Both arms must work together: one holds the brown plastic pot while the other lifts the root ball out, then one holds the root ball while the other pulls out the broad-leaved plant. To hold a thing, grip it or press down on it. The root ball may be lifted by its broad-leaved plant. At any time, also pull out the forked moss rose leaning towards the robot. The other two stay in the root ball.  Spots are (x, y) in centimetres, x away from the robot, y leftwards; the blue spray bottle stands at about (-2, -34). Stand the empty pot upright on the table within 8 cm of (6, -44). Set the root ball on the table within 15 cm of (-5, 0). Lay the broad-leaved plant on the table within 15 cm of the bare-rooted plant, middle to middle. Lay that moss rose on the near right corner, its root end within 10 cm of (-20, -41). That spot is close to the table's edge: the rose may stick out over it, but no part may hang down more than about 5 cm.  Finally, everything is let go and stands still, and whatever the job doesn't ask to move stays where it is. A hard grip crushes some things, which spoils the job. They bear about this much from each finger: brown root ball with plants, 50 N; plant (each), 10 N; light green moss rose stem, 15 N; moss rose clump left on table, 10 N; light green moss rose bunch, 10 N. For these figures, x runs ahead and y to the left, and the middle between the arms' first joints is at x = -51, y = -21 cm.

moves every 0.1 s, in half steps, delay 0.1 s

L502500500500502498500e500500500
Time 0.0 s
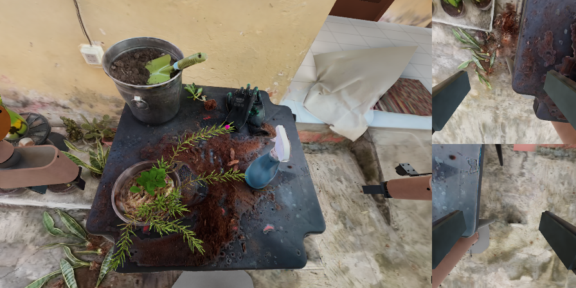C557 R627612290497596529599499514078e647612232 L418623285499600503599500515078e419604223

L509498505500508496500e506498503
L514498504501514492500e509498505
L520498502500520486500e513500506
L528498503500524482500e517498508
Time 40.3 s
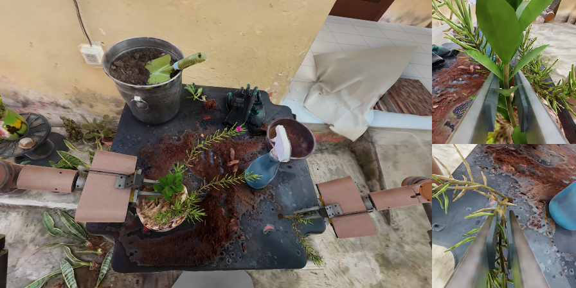C557 R574635275424565493476482595008e660615209 L484611282594534504505499400015e427615203

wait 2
R500514500e499502492
R500544500e498504482
R500552498e498504480
R500530498e499502488
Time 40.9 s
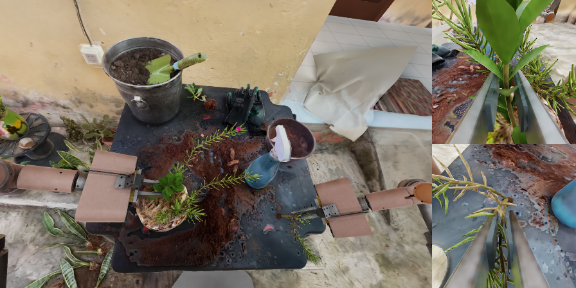C557 R574640275424565494476481595008e660616207 L484611282594534504505499400015e427615203

R500510498
hold
hold
hold
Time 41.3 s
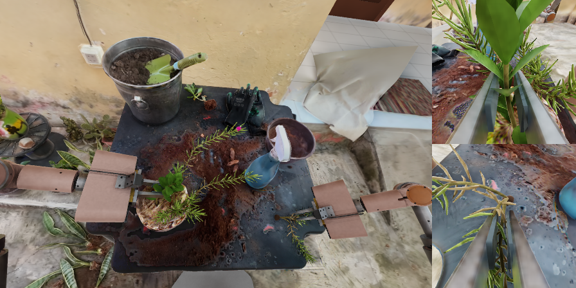C557 R575642275424565494477482596007e660616206 L484611282594534504505499400015e427615203

R498500500500500500513
R498500500500500500513
hold
hold
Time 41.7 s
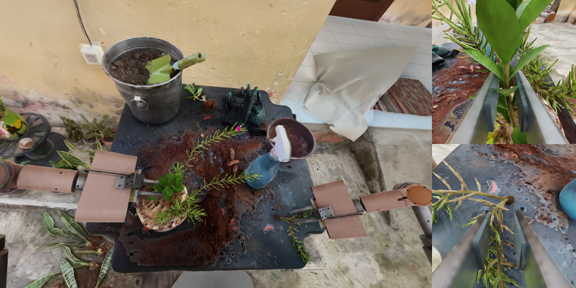C557 R574642275424565494477482596020e660616206 L484611282594534504505499400015e427615203

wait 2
R498490500
R496482500
R494472499
R492464499
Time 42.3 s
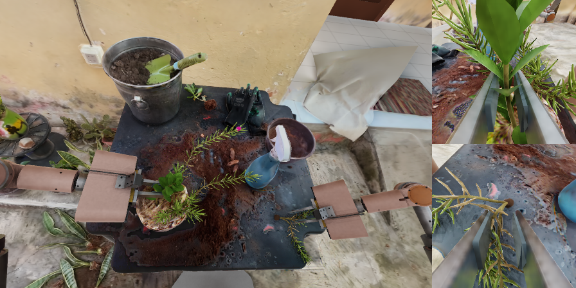C557 R574640274424565494477482596020e659616207 L484611282594534504505499400015e427615203

R490456501
R490450501
R494468501
R498490502
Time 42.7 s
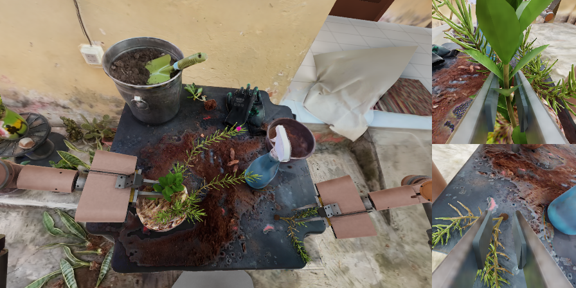C557 R572632274424565494477482596020e659616210 L484611282594534504505499400015e427615203

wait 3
R494500497e498500502
R474502495501500494500e488502513
R447504489501498488500e476502529
R422502482504496482500e464502544
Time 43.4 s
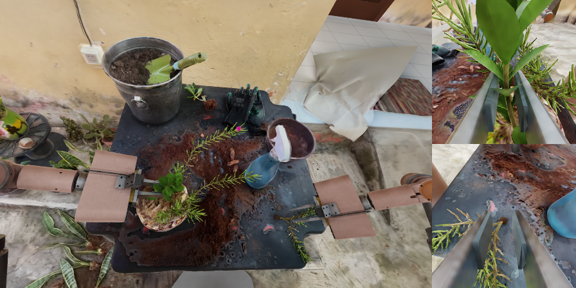C557 R568632274426567493476483596020e657616212 L484611282594534504505499400015e427615203

R406500478507498479500e457500557
R396496475513500477500e450496564
R390490474521500476500e445490572
R390480474527502479500e440484577
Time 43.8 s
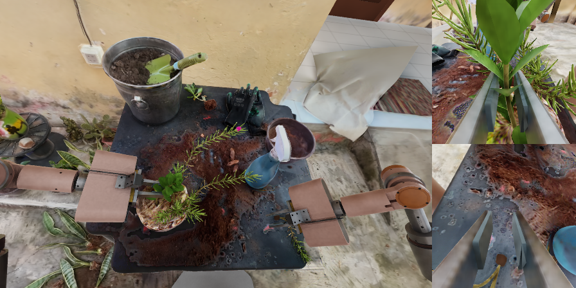C557 R550632270438578498475483595020e648615223 L484611282594534504505499400015e427615203

R396472473532502484500e440478577
R405468472535502490500e444474576
R413464471537504496500e447470572
R425462471536504500500e450468566
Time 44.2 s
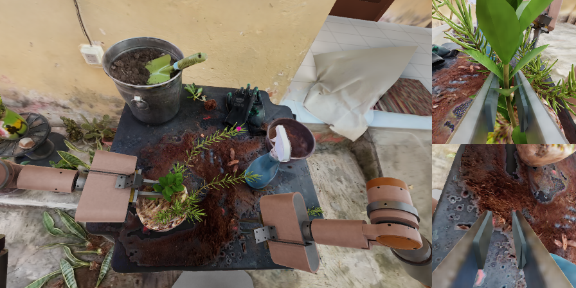C557 R530627265446582519478465591020e637611238 L484611282594534504505499400015e427615203

R437462472534500504500e455468557
R451466474528498505500e464470548
R464474478522498505500e474476535
R480484485514498504500e483486520
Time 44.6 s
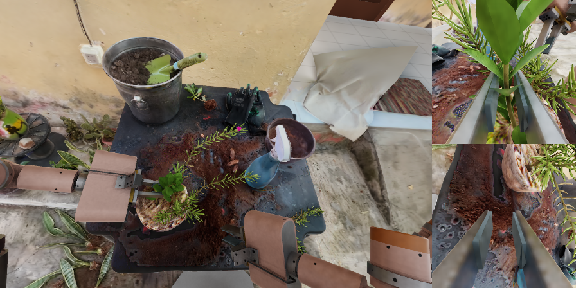C557 R518620260444575536481446582020e629605249 L484611282594534504505499400015e427615203

R493494493e495494509
hold
hold
hold
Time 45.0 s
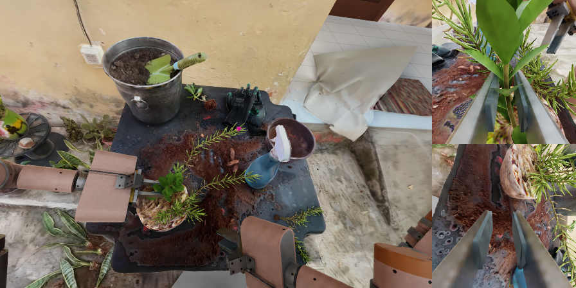C557 R516618258443573539481443580020e627604251 L484611282594534504505499400015e427615203

hold
R494500503498502502500e496502498
R479500507495510507500e491504495
R462500515490518517500e481508488
R445500521485524524500e476510483
R432502528480530528500e467512476
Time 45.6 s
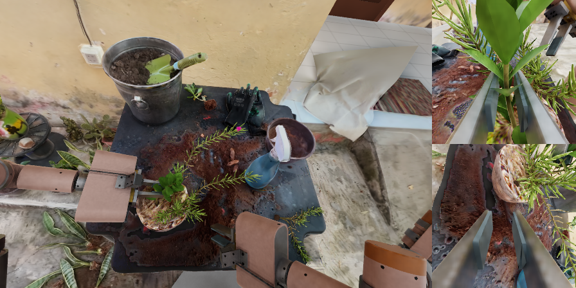C557 R510617261441569541495446584020e624605249 L484611282594534504505499400015e427615203

R424502531478534532500e457514471
R420504530476536533500e456514466
R420508528476534535500e456514464
R422510527476532535500e456512464
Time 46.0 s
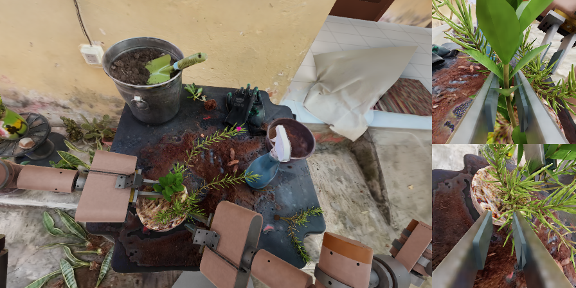C557 R495618268436562546528463589020e617607244 L484611282594534504505499400015e427615203

R428512525478530534500e458510465
R433512518478528530500e458508465
R442512511481522526500e462506467
R451510508485518522500e471506472
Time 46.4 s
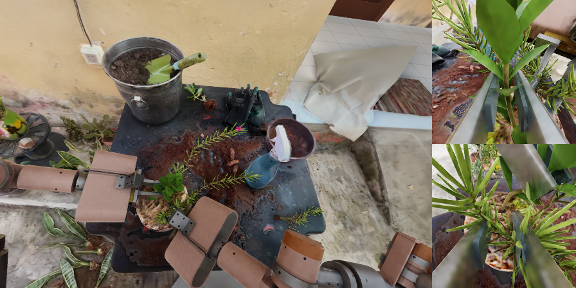C557 R481620273432554551553488584020e609609237 L484611282594534504505499400015e427615203

R465510506490512517500e478504479
R480506502495506509500e487502488
R494504499e495500495
hold
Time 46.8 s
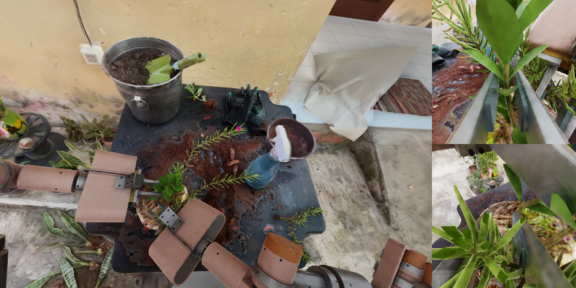C557 R475621274431550553560499580020e605610233 L484611282594534504505499400015e427615203

hold
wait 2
R500512502e501504490
R498536500e503514472
R500542500e504516466
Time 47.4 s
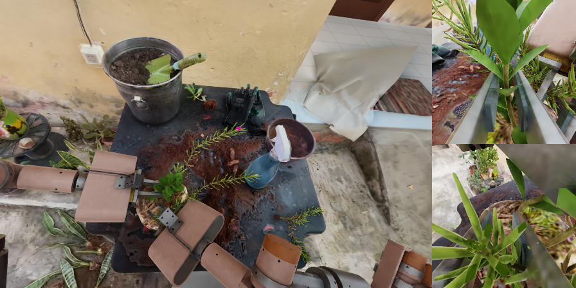C557 R474623274431549552560500580020e605611232 L484611282594534504505499400015e427615203

R502526500e502508480
R502508500
R502504500
hold
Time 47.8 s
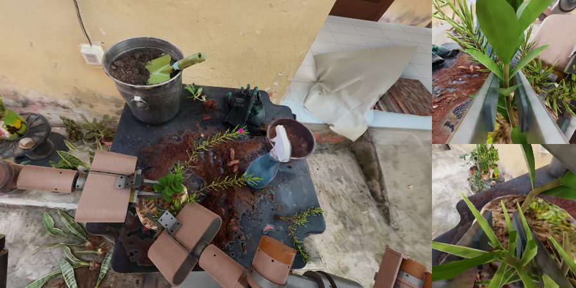C557 R474626273430548552560500580020e605612228 L484611282594534504505499400015e426615203

hold
L500496500
L500494500
L500490500
L500488500
L500486500e482498500
L502482500e480496502
L502474500
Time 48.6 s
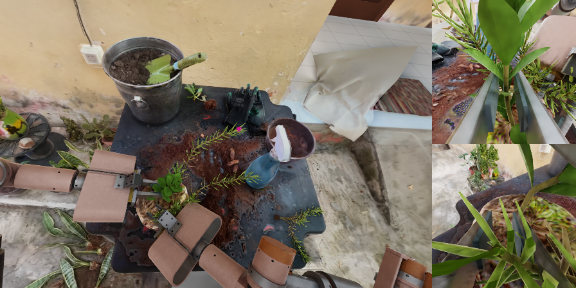C557 R474626274430549553560500580020e605612228 L484611282593536504505498400015e425614204

L502468500
L502458500
L504448500
L502438500
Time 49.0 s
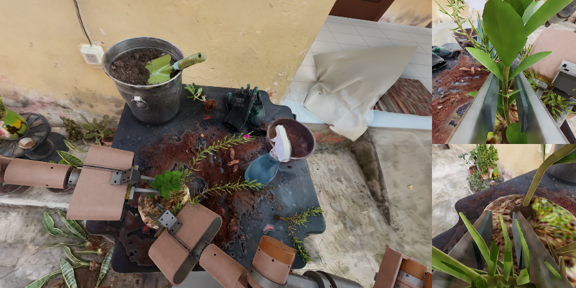C557 R474626274430549553560499580020e605612228 L484604282593536504505498400015e423613206

L500434500
L500422500
L500414500
L500414500
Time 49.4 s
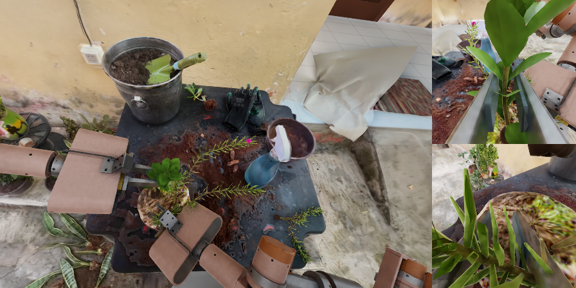C557 R474627274431549553560499580020e605612228 L485590282594535504505497400015e422610212

L500418500
L500452500
L500484500
hold
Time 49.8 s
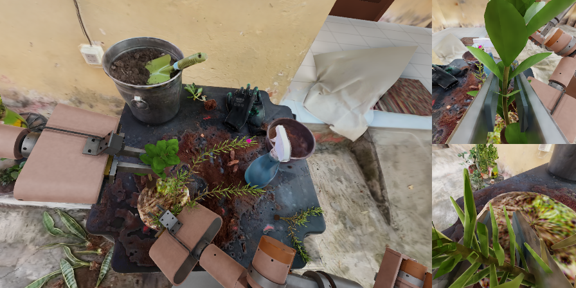C557 R474627274431549553560499580020e605612228 L485576283594534505505499400015e421606219

hold
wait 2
L503502508502500500500e502500500
L512506530504498499500e503496508
L523514561506494499500e508492517
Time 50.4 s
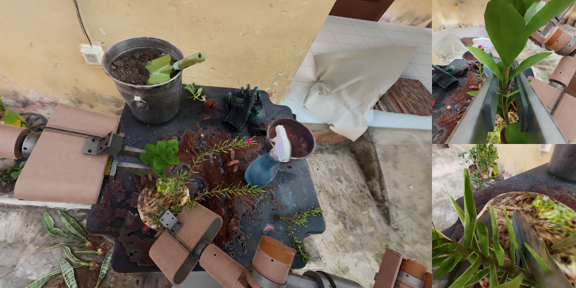C557 R474627274431549553560499580020e605612228 L485577284594534505506500400015e421606220

L535526589508492501500e513486526
L547538613512490503500e518482536
L557556628515488510500e521478541
L560576638520488517500e523472545
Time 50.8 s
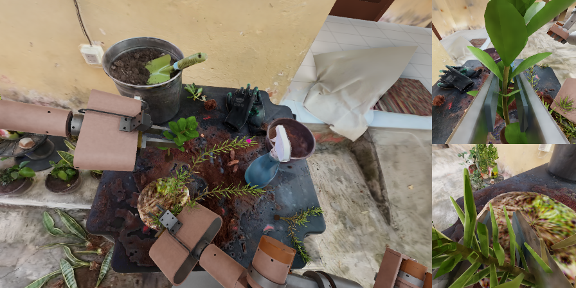C557 R474627274431549553560499580020e605612228 L492583303593535514512508401015e424603225

L561594640525490525500e524468549
L558610638530492532500e528464550
L548618631535494541500e530462550
L536622621537498547500e530460548
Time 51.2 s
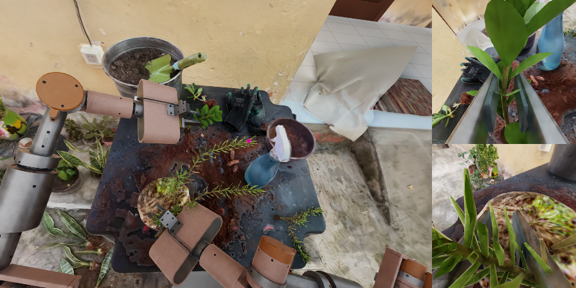C557 R474627274431549553560499580020e605612228 L503604333583547529515532406015e429597235

L521616609542504553500e530456548
L508606598544508556500e529458544
L497590588544512556500e527458540
L489574575540516553500e526460535
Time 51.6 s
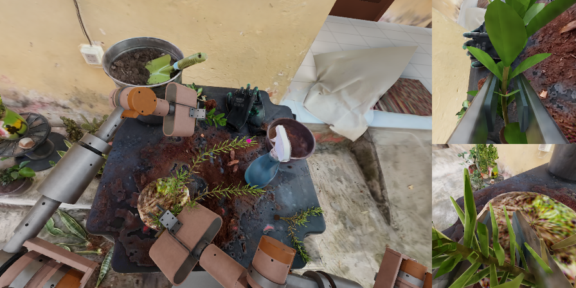C557 R474627274431549553560499580020e605612228 L506627355563564545493562421015e435589243

L482556564536516549500e525464529
L482538552529514542500e519470523
L487524537522512531500e514478518
L493512521514508518500e509486509
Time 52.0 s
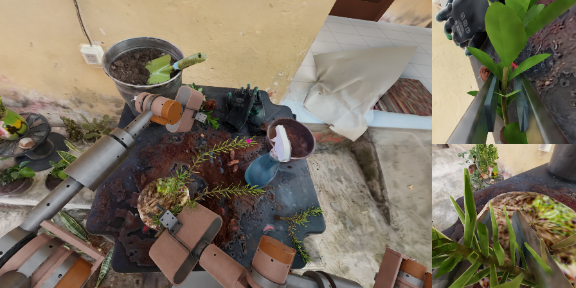C557 R474627274431549553560499580020e605612228 L503637367547569555464572440015e439582249

L497506508505504507500e503494504
hold
hold
hold
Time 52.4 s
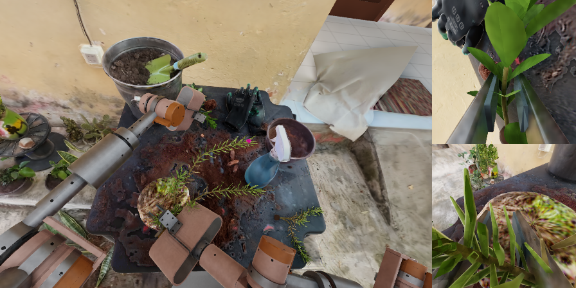C557 R474627274431549553560499580020e605612228 L502639369544570556458572444015e439581250

hold
L506506499e495492505
L510524497e482476516
L502542500e475464523
L486542502e479468520
L486522502e491484509
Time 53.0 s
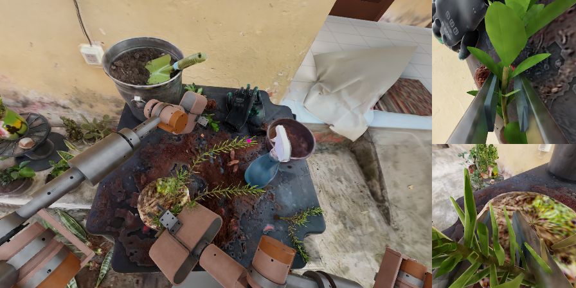C557 R474627274431549553560499580020e605612228 L504644369545569556458572445015e437577253

L494504501
hold
hold
hold
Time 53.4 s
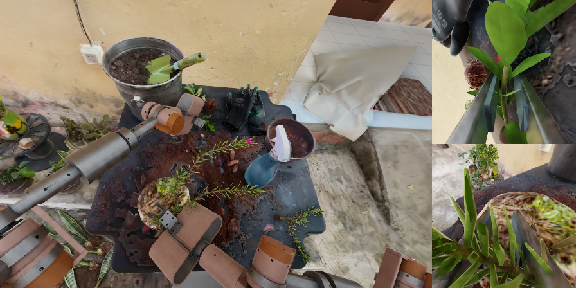C557 R474627274431549553560499580020e605612228 L502646369544570557458572445015e435575254

hold
L500500500500500500518
L500500500500500500518
L500500500500500500505
hold
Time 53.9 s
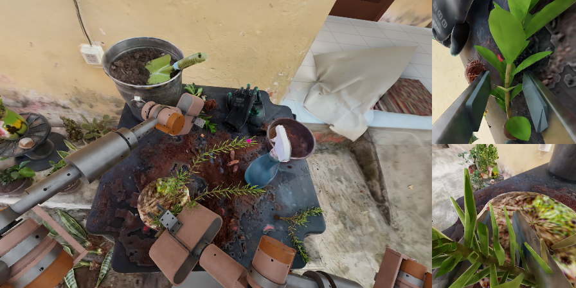C557 R474627274431549553560499580020e605612228 L502645369544570557458572445033e435575254

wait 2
R506488497 L493492493
R513476492 L490484485
R524456483 L481470475
R531442476e505510476 L473460471
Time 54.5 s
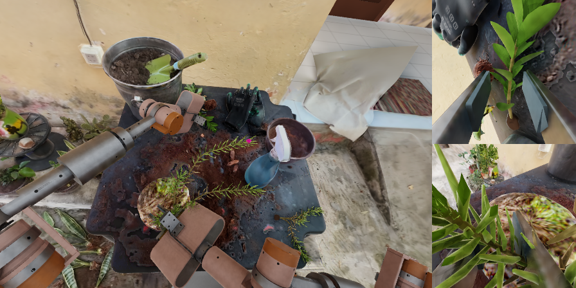C557 R476624272431550552560499580020e606613228 L502641368545569557459573445033e431576252

R538426470e503510474 L466442462e441530469
R544418467 L463426455e442530467
R542420469 L463412457
R540426473 L465410459
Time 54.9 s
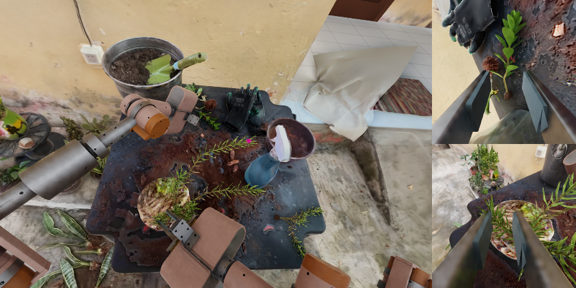C557 R484609266431550552560500580020e607614225 L496629359545570556458572445033e419581247

R522458485 L479446477
R506486497 L493484493
L496500500
hold
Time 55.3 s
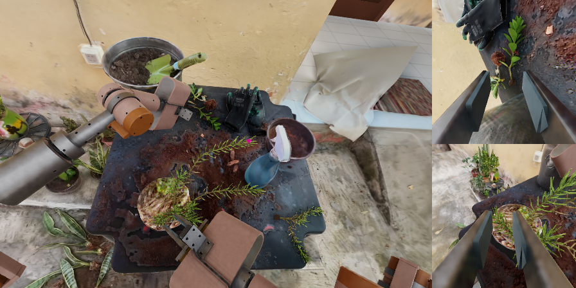C557 R488602263431549552560500580020e606614225 L491620356545569557458572445033e412580246

hold
hold
hold
hold
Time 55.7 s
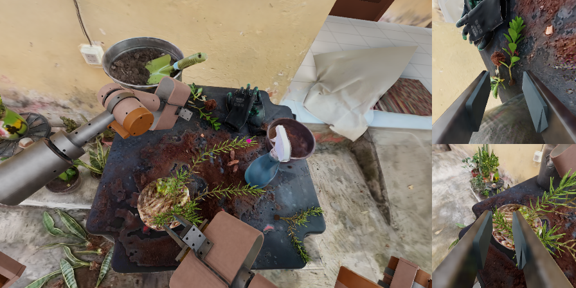C557 R488602263431549552560500580020e606614225 L491620355545569557458572445033e412580246

hold
hold
hold
hold
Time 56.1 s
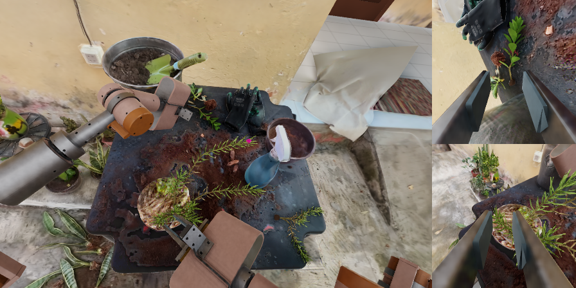C557 R488602263431549552560500580020e606614225 L491620355545569557458572445033e412580246

hold
hold
hold
hold
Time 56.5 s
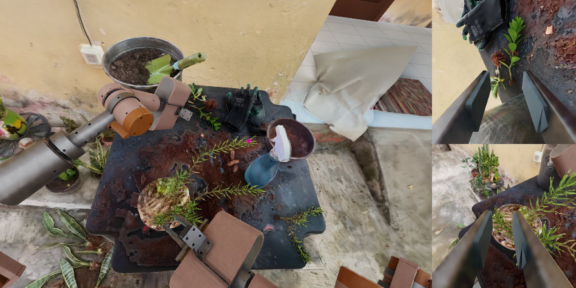C557 R488602263431549552560500580020e606614225 L491620355545569557458572445033e412580246

done
